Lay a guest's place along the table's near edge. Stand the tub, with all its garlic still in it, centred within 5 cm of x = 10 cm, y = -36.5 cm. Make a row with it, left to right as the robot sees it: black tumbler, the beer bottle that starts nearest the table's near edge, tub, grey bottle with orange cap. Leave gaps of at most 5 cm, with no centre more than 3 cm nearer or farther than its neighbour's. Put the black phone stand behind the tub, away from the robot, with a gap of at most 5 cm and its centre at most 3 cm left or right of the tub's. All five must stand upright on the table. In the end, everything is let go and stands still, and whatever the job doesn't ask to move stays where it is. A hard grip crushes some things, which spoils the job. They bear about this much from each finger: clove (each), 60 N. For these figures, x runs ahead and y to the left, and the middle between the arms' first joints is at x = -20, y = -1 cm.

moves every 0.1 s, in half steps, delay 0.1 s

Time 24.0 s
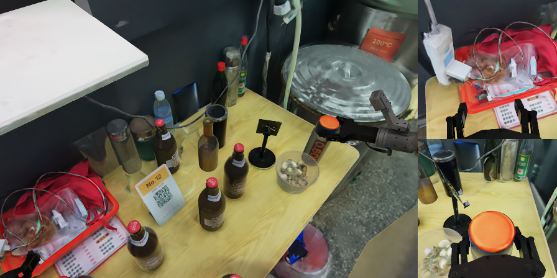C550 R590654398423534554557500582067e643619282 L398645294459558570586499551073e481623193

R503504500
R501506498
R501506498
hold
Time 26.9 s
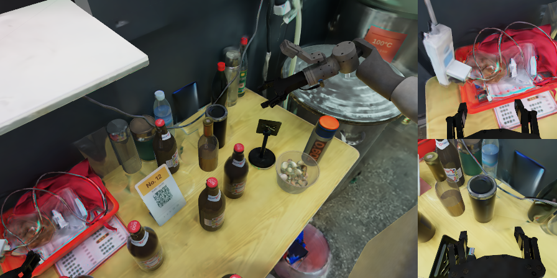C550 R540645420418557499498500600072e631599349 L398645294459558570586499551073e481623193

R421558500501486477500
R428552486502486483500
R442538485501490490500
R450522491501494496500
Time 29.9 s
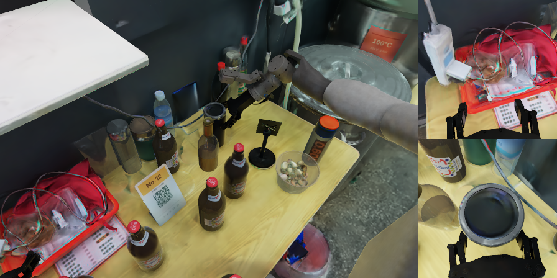C550 R510665417431571491488500599072e599602357 L398645294459558570586499551073e481623193

R497486500e510492503
R498494499
R497494503
R496492502
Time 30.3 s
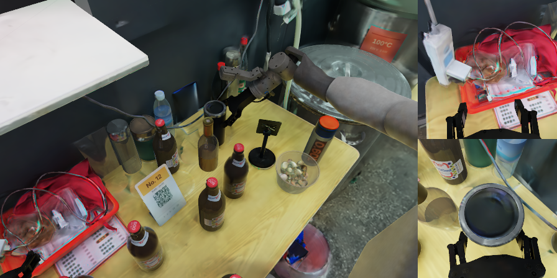C550 R510663417430571491487501599072e600601358 L398645294459558570586499551073e481623193

R496492502
R496494502
R497494500
R499498502
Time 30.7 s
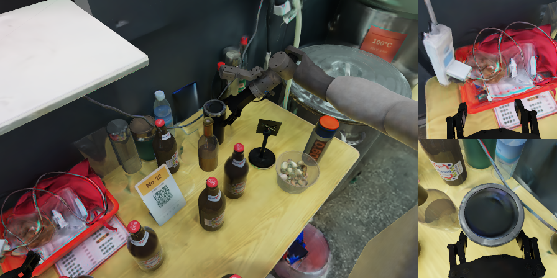C550 R509663417430571491487500599072e600600358 L398645294459558570586499551073e481623193

hold
hold
hold
hold
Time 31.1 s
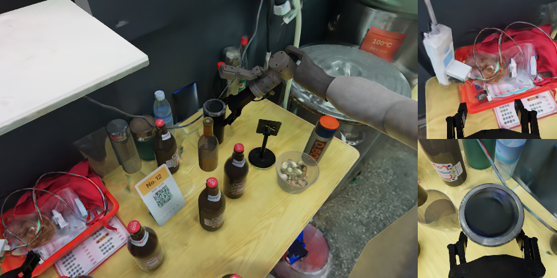C550 R509662417430571491487500599072e601600358 L398645294459558570586499551073e481623193

R510494495500504500490
R518488492500506500490
R534478479501510498490
R543472468500514500490
R550462451500512500490
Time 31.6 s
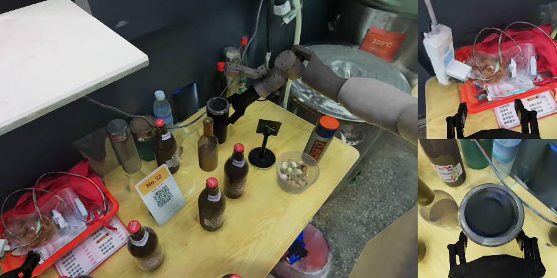C550 R514657414429570497496500600072e614601355 L398645294459558570586499551073e481623193

R554460441500512497490
R555454426500508497490
R558454418500504497490
R561464420501498498490
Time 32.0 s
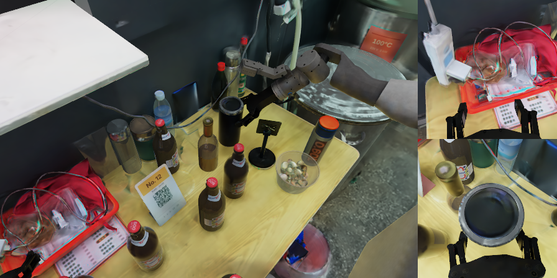C550 R523648403429570502503501600072e631597350 L398645294459558570586499551073e481623193

R564474426503494497490
R565486437501490496490
R560492443500486497490e551466465
R564498441498484496490e546488455
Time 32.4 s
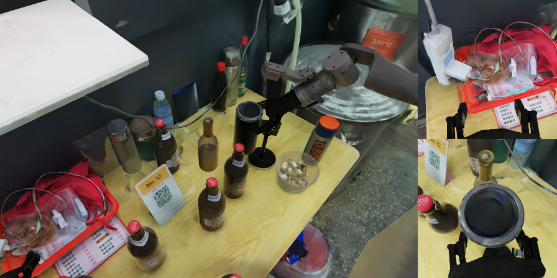C550 R535641389429570499498500600072e647587343 L398645294459558570586499551073e481623193

R569498435498482499490
R562508416498478499490
R553516398498478499490
R518528381498480499490
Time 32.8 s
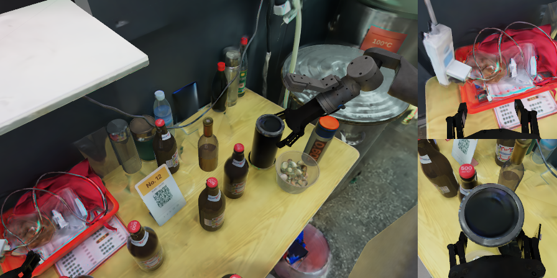C550 R547641374430571488483500599072e655588333 L398645294459558570586499551073e481623193

R489538377500484500490
R468550375500486500490
R458556377498488499490
R454560394496492499490e487528500
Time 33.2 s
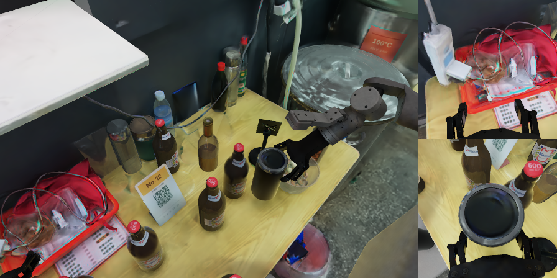C550 R544650351432571482473499596072e658591325 L398645294459558570586499551073e481623193

R451560416e478540505
R460556445
R472550462
R485544484
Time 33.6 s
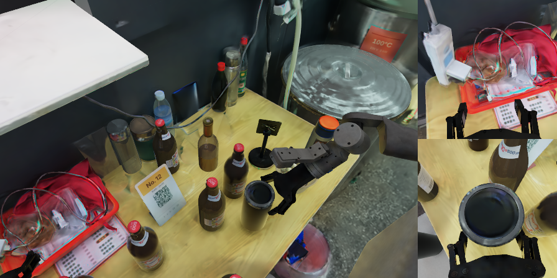C550 R536662337432571479471500596072e655596326 L398645294459558570586499551073e481623193

R492536491
R495526496
R498518499
R500508500500500500514
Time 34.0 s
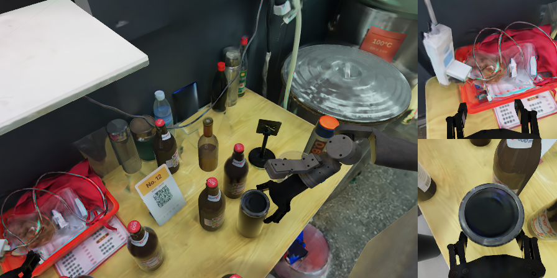C550 R534668335432571479471501596072e653600326 L398645294459558570586499551073e481623193

R502506501
R503506500
R503506500
R503506500
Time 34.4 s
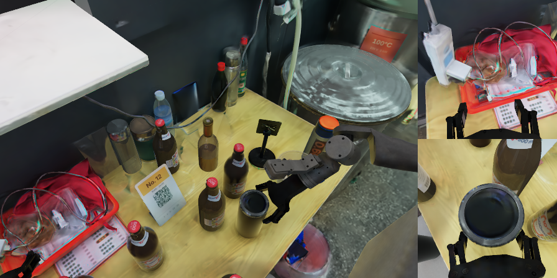C550 R533668335432570479471500596073e653600326 L398645294459558570586499551073e481623193

R503506500
R503504500
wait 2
R519494506
R533488510
